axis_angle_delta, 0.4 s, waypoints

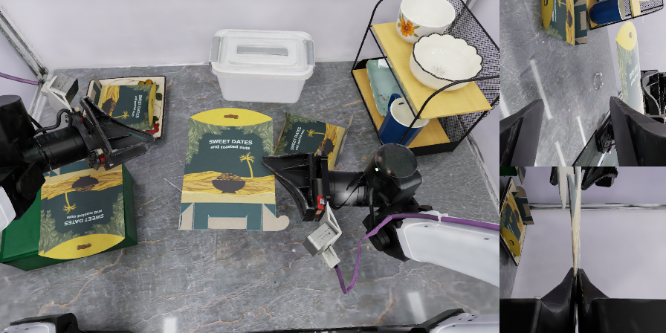R 272 -36 219, 4 100 1, -3 -1 100, 2. L 327 190 210, 60 -75 -28, -17 -46 87, 56. Camera -2 -8 707, 49 1 -87, 0 -100 -1

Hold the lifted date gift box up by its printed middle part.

right position: -0.8 -0.4 -1.0; rotation: -0.32 0.86 0.39 2.3; gripper: 0.0
left position: -3.1 -4.6 0.3; rotation: -0.65 0.40 -0.65 24.1; gripper: 5.6
